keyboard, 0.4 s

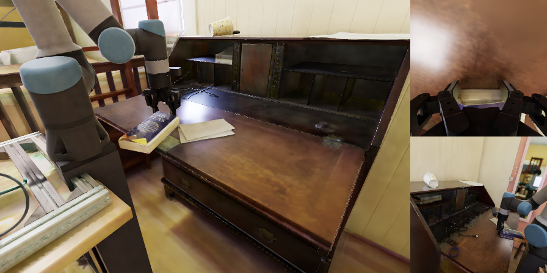R -158 279 689, 1 100 1, 93 0 -35, 60. Camera 297, -1 48 88, 100 3 0

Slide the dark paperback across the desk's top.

> r2
